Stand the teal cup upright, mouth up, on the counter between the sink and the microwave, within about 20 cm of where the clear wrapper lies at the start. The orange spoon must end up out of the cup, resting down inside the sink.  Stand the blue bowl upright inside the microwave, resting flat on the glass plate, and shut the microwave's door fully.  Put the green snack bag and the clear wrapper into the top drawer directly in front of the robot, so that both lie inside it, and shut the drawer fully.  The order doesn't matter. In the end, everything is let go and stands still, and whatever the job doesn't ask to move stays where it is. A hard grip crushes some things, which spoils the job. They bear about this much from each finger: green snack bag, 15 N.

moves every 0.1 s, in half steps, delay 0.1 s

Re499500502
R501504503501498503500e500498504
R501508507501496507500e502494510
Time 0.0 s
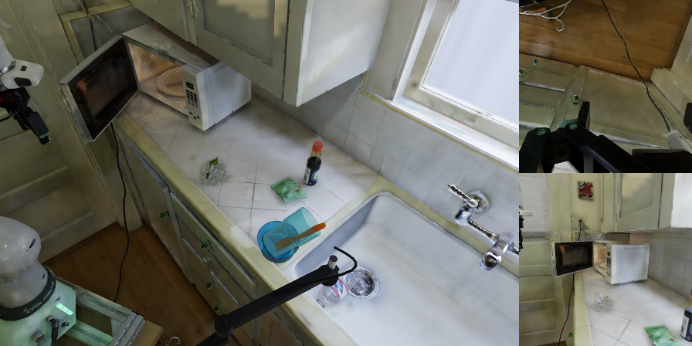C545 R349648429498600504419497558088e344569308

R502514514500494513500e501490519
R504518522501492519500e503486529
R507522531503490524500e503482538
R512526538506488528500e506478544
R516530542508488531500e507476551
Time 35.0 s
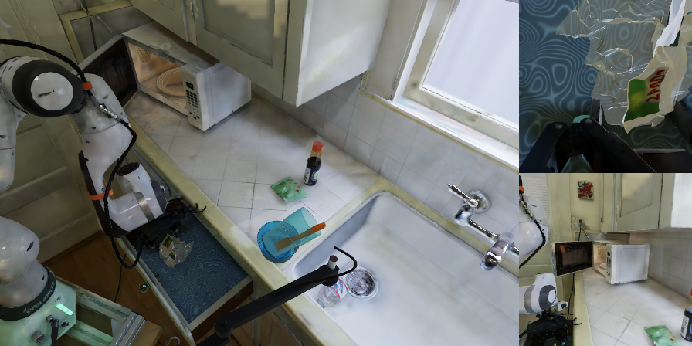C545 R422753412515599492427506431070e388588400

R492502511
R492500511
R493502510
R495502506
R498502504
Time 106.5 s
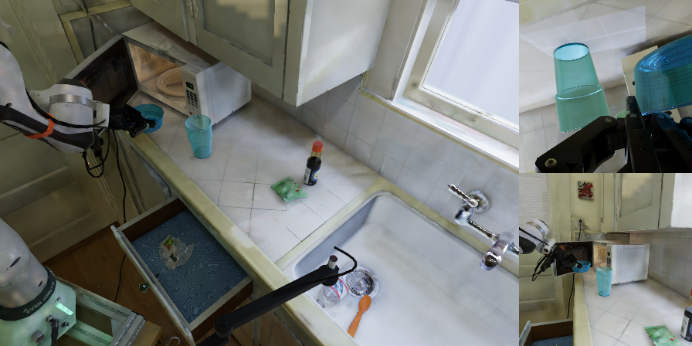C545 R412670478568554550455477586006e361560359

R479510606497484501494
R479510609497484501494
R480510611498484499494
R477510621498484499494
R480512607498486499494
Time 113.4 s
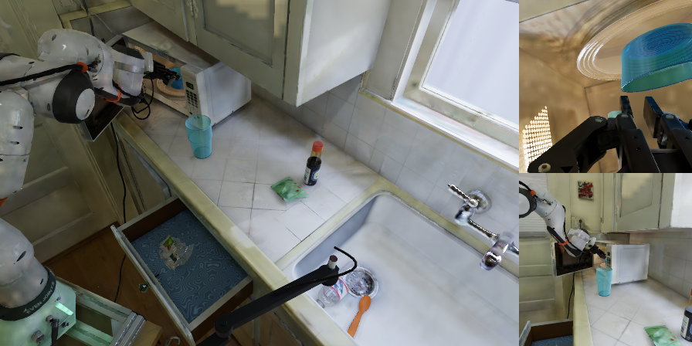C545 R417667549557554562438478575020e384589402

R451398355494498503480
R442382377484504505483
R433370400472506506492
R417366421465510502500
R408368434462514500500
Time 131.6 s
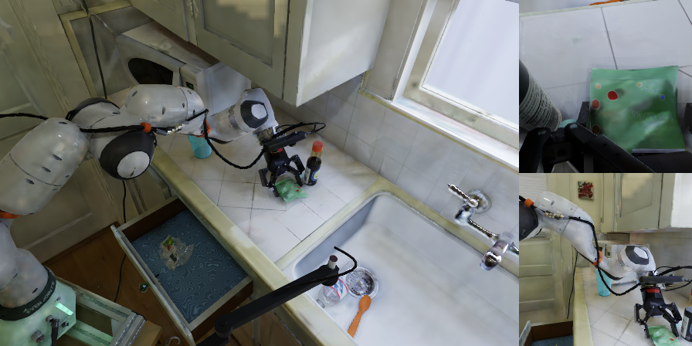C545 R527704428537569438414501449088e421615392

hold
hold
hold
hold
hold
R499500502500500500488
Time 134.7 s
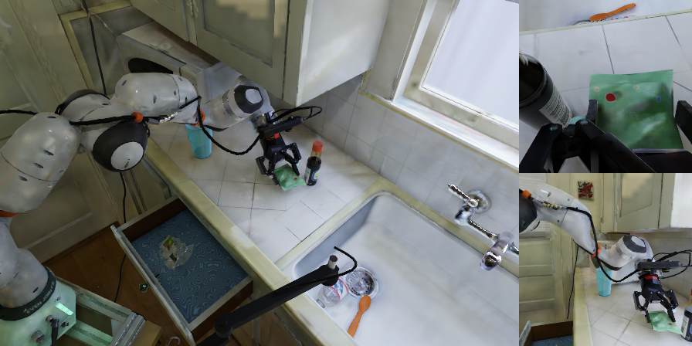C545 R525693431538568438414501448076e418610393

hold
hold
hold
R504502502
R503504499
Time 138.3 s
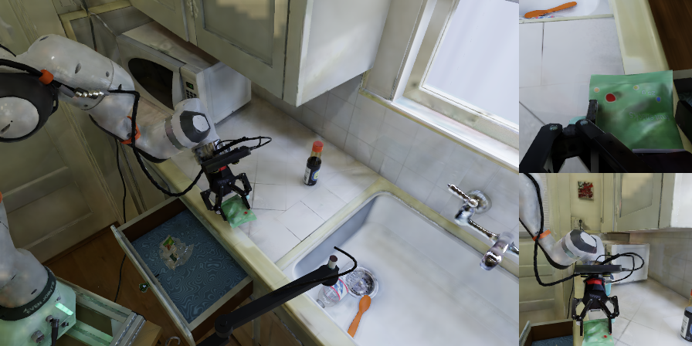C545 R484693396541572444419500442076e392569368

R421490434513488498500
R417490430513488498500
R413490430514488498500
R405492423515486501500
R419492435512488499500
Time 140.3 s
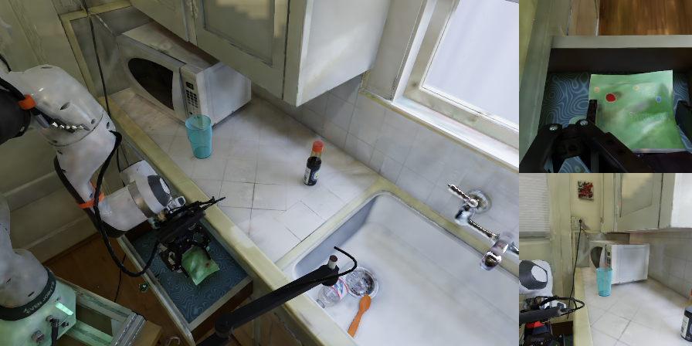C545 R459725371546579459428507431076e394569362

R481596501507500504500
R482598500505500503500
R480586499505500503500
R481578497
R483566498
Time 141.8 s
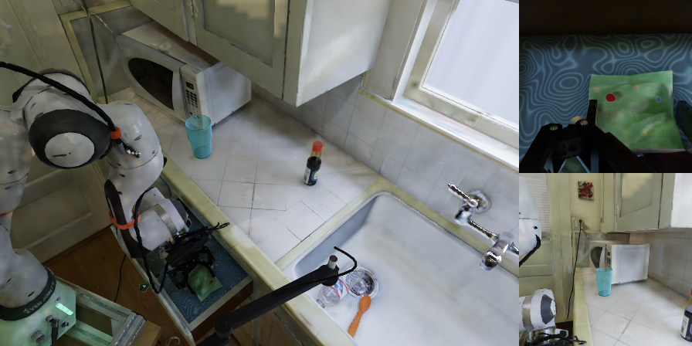C545 R459750371545580460427507432076e414586372

R479506496
R481502497
R479502496
R479500496
R480500494
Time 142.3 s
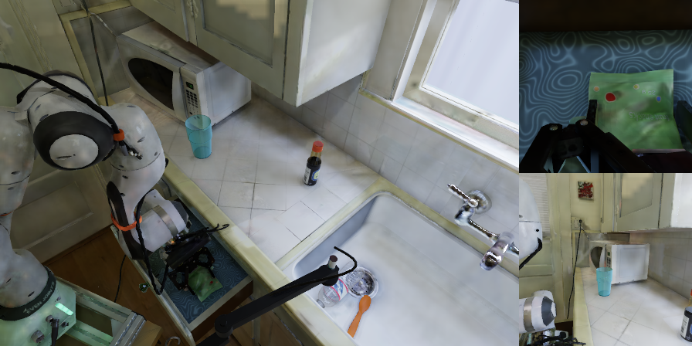C545 R458751371545580461428508432076e415587373

R484498496
R492496498
R498494499
R502494501
R503492499
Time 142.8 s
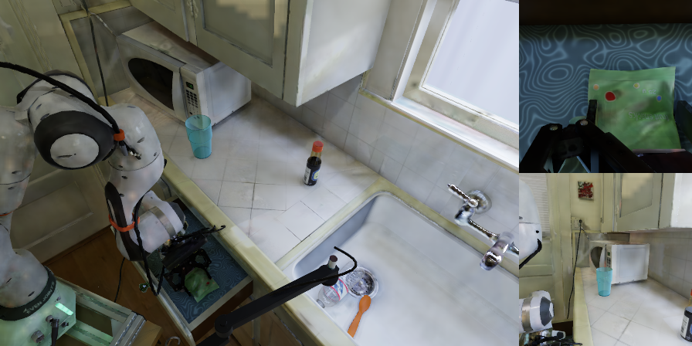C545 R456752371545580461428507431076e415587373

R503492499
R503494499
R500494500
hold
hold
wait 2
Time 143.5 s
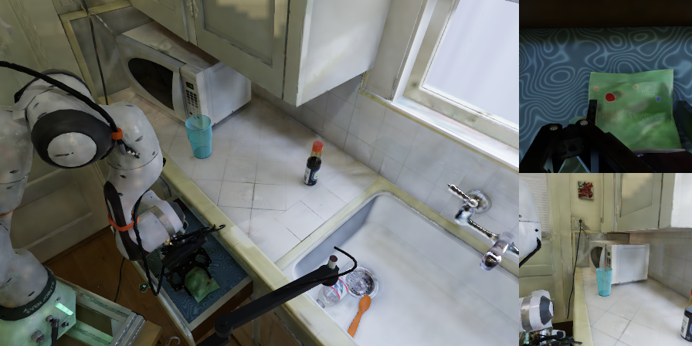C545 R456751371545580461428508431076e414587373

hold
hold
R500502500499500502512
R500502500499500502512
R500502500499500502510
hold
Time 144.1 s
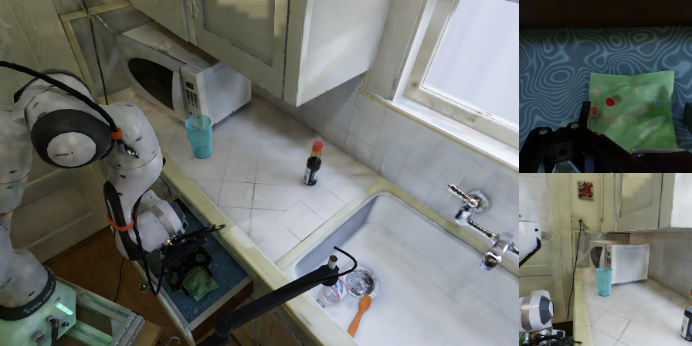C545 R456751371545580461428508431088e414587373

hold
hold
hold
hold
hold
hold
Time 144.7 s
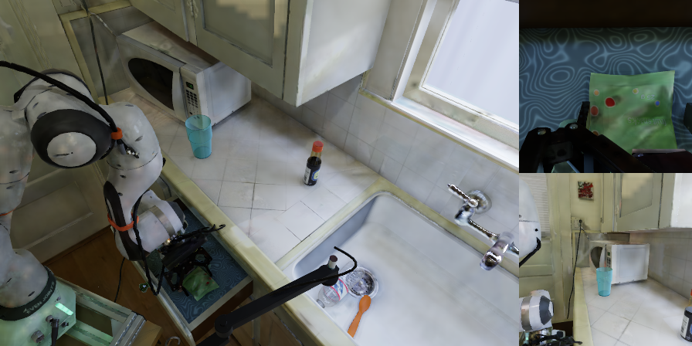C545 R456751371545580461428507431088e414586373

hold
R495460509
R489420517
R472382533503502499460
R453354543501504498460
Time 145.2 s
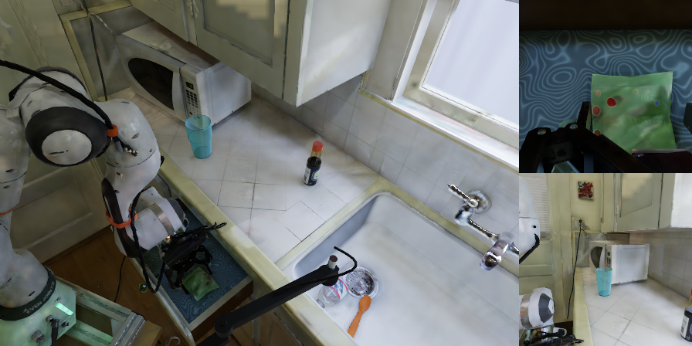C545 R456745373543581460427506432086e409582372

R426350556501508498460
R406356564498510499460
R400382549497510496460
R403404531496508495460
R409424514494508495460
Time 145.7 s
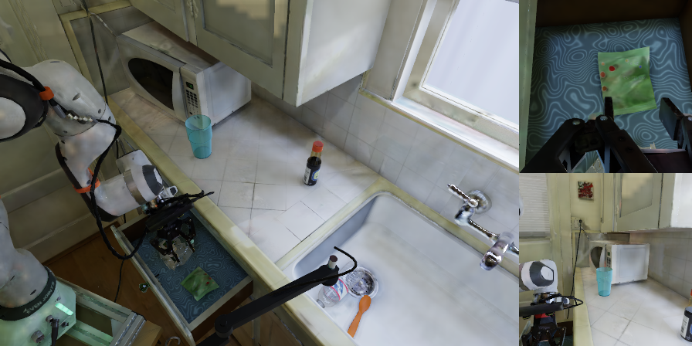C545 R442724387539583460422507438040e389568367

R436446498494506495460
R435460491496508495469
R426470486497508494478
R413474486497510494487
R429476485496506491500
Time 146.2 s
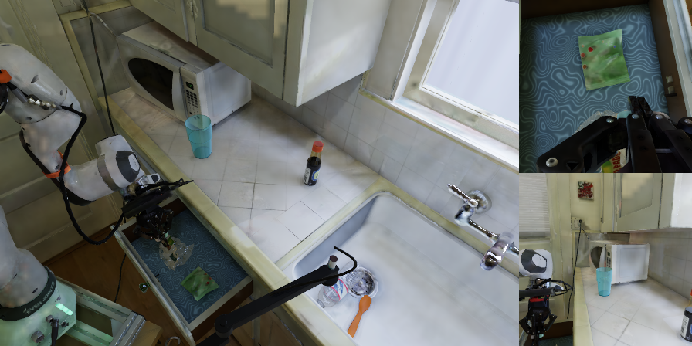C545 R428718390536583458419506442000e377563363

R425478484498508490500
R422480482499510488500
R412482479500512487500
R429484481500508487500
R427484480500508487500
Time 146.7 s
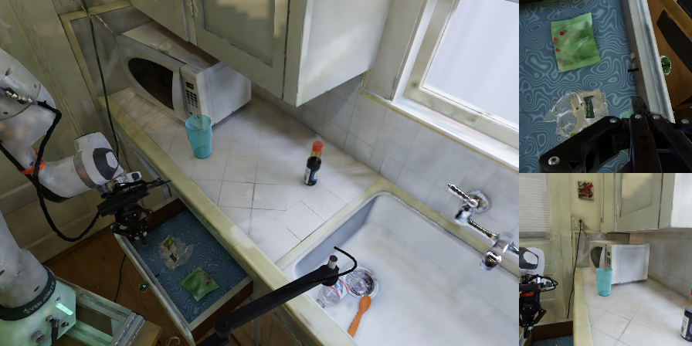C545 R412717390536584458417508445000e369561361

R425484479500510487500
R415484481500512487500
R433484481498510486500
R439504482498508486500
R443524484500508487500
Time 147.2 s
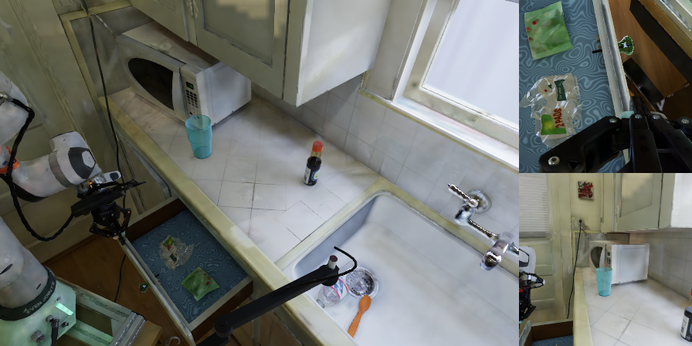C545 R397717390536584459415511449000e363560360

R447536486499508488500
R457562491497506492500
R470582498498504495500
R480586503
R487580511
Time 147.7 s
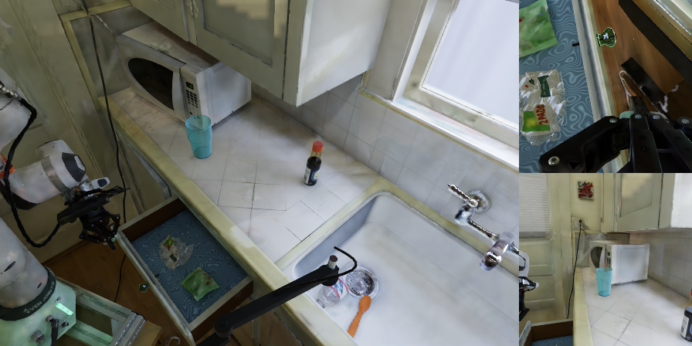C545 R390724388539582459415516450000e367563367

R498570517498506499500
R526554536502506496500
R551540554505506491500
R555528551505506491500
R565524557509508487500
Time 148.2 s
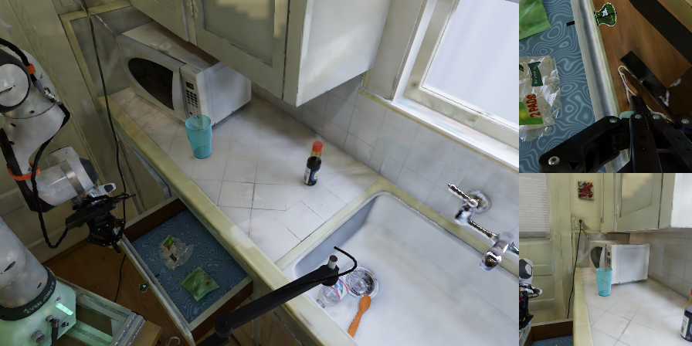C545 R393732393537583458413516453000e377568378

R578520563515508481500
R581516565516508479500
R586516569525512474500
R586516572533514472500
R586516572539516468500
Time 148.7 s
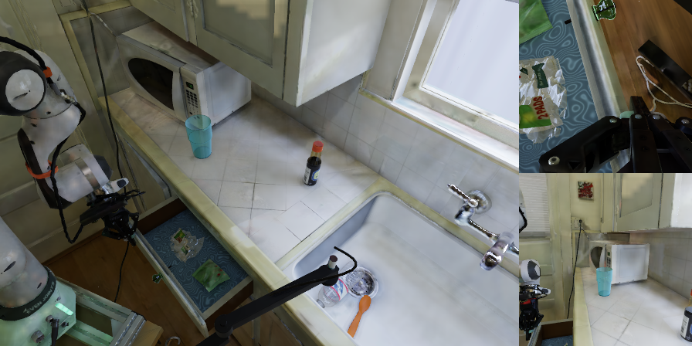C545 R403734401543583465413529461000e382571381

R583516570543518466500
R578516570544518467500
R576516571546518468500
R575516573546518468500
R576516576549518467500
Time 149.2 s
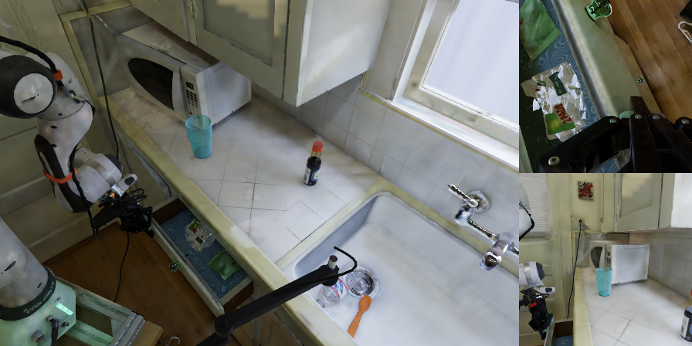C545 R415735411555581481416552481000e385573383

R577516576547518466500
R580514576548518464500
R580514576545518465500
R575514573542514468500
R562512559531510475500
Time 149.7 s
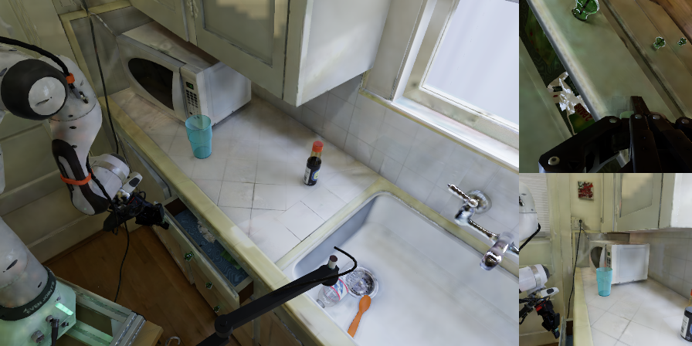C545 R425737420566574494426567506000e387577387

R552512552524506481500
R548510547517502484500
R538508540514500487500
R536506539513498489500
R535506536510498489500
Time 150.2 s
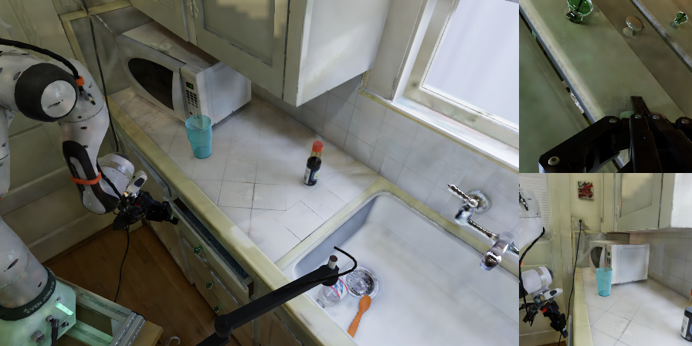C545 R430737425571571497430570514000e389580390

R535506536509498491500
R534506538509498491500
R536506539509496491500
R536506539509496491500
R535506536509496491500
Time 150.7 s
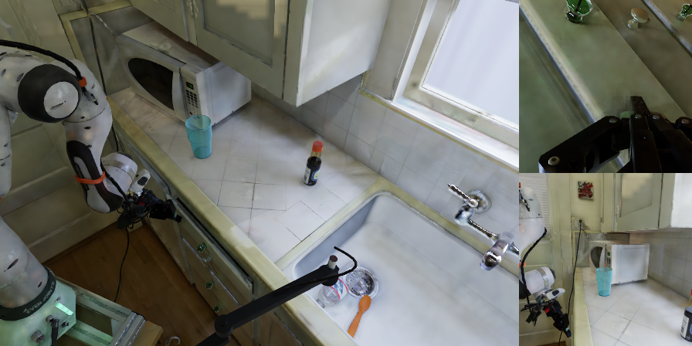C545 R433737427571570498431571514000e390580391

R528506533509496491500
R524506528508498493500
R521506525506498492500
R519506524506498492500
R519506524506498492500
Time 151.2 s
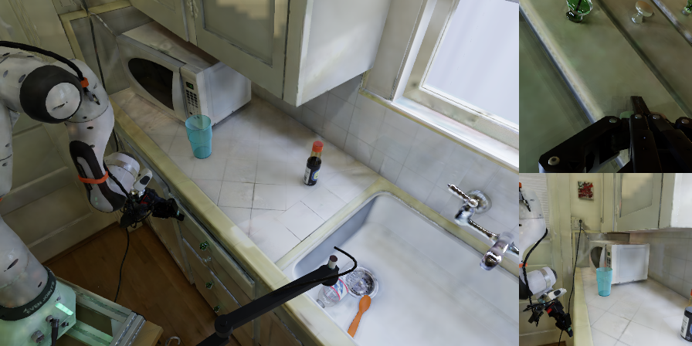C545 R435737429572569499432571515000e391581391

R516506522505498494500
R510506516
R507502513
R506498514
R506494514
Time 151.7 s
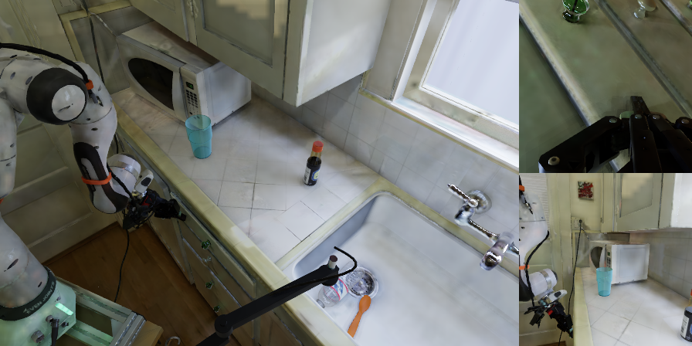C545 R436739429573568500433572516000e392583393

R506492514
R506492514
R506492514
R506492514
R506492514
R506492514
R506492514
R485480499
R462468482
R456464477
R434436461501498498540
R416412440500500500540
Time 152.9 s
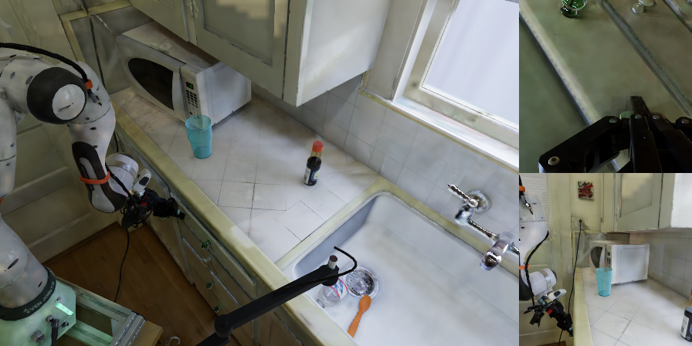C545 R433738431574567503433573516002e389581391

R409384432497502501540
R428396435497504501540
R433384438496502500540
R434380436495500502540
R426370434493500505540
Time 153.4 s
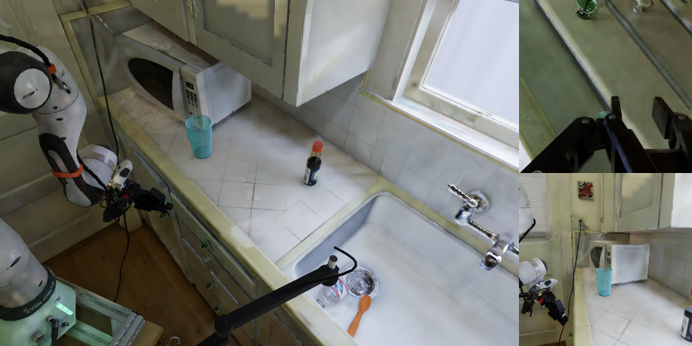C545 R423722429575566504435574518045e378570380

R422368437493500505540
R424368438494500503534
R443404441496498503526
R462440444495498504518
R477476445495498504509
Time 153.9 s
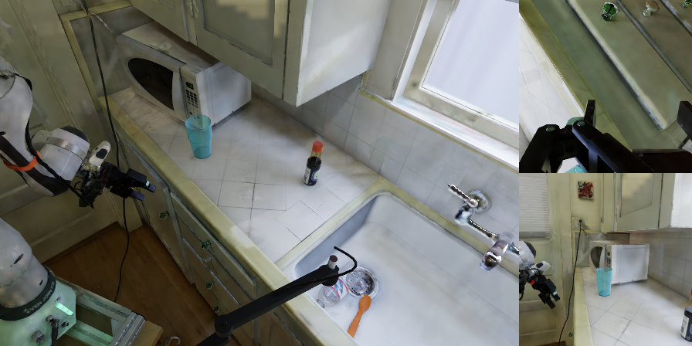C545 R414702427576565504436574518087e363561363

R482496448494500508500
R481506454494502508500
R482508457494502508500
R487504464495500506500
R492498476
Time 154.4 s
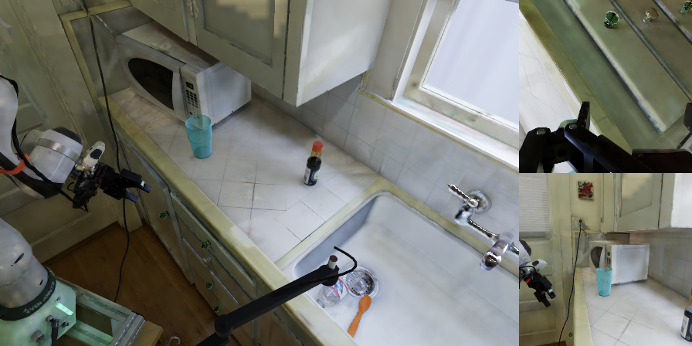C545 R412702422574567502434573517088e360560357

R498496487
R500496496
hold
hold
R503504504
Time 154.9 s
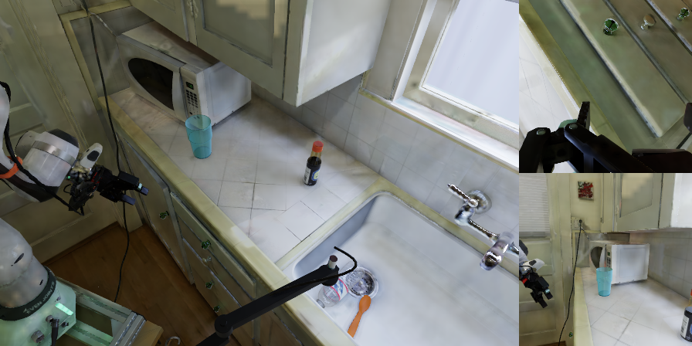C545 R411701420574567502433573516088e358559354

R501504503
R500504504
R500504504
R500504504
R500504504
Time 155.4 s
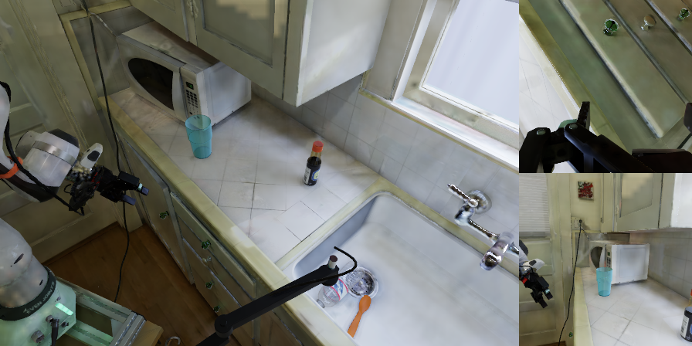C545 R411701420574567502433573516088e358559354

R500504504
R500504504
R500504504
R500502504
R503500504
R501500503
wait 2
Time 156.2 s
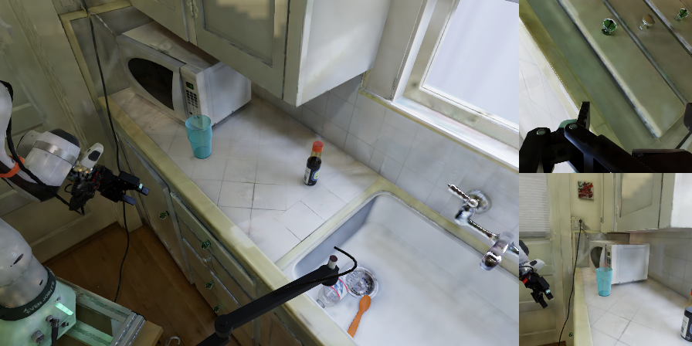C545 R411702421573568502433572516088e358559355

hold
hold
hold
hold
hold
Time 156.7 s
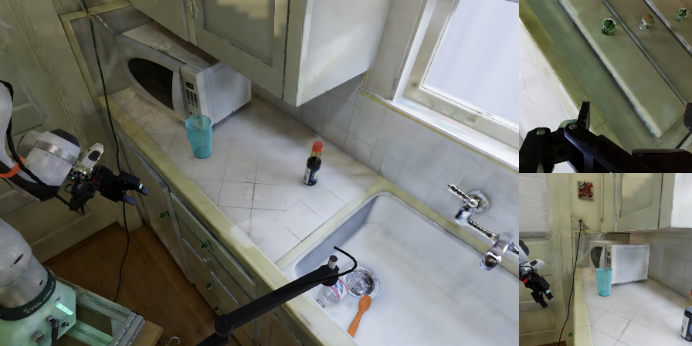C545 R411702421573568502433572516088e358559355

done
